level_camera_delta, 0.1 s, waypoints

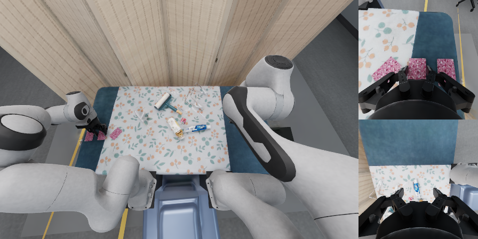R 259 564 267, -1 100 1, -3 1 -100, 85. L -577 844 240, 4 88 -46, -100 0 -8, 52. Camera 868, -1 92 38, 100 1 0

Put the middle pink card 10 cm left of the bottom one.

L502504500500500500520
